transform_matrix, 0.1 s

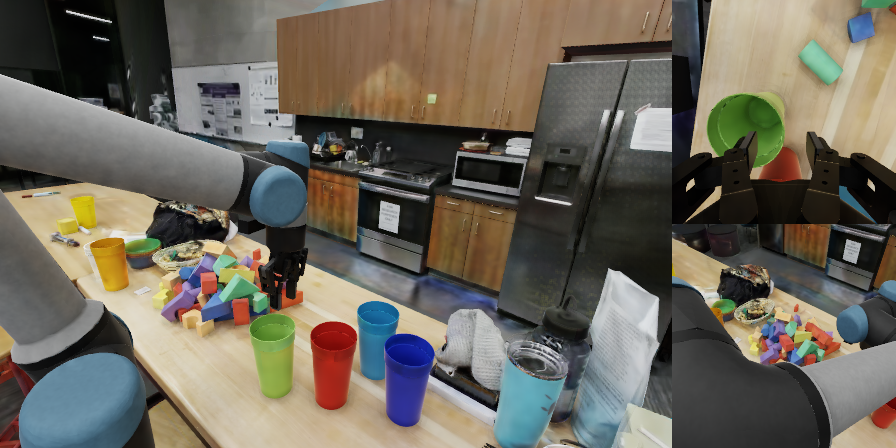R 348 -32 193, -7 2 -100, 100 1 -7, 44. Camera -145 -393 562, 84 42 -33, 46 -89 2
matrix: -0.006 0.998 -0.065 0.348 1.000 0.008 0.022 -0.032 0.022 -0.065 -0.998 0.193; gripper: 0.044

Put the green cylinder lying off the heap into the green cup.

matrix: -0.079 0.993 -0.092 0.373 0.993 0.086 0.079 -0.017 0.087 -0.085 -0.993 0.232; gripper: 0.052
